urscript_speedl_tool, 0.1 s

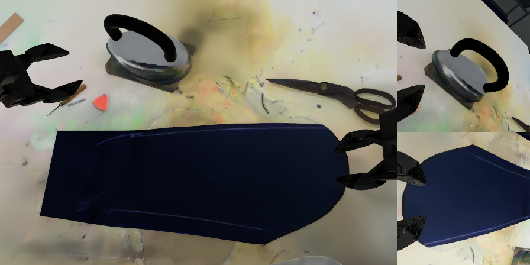R 169 807 214, -64 77 4, 6 0 100, 51. L -379 740 436, 56 62 54, 37 39 -84, 62. Camera 849, -13 93 34, 99 14 0

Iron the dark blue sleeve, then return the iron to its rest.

speedl(in_tool([0.000, 0.000, 0.000, 0.00, 0.00, 0.00]), a=5) # right
rq_move(117) # right
speedl(in_tool([0.127, -0.040, 0.041, 0.18, 0.10, 0.96]), a=5) # left
rq_move(84) # left
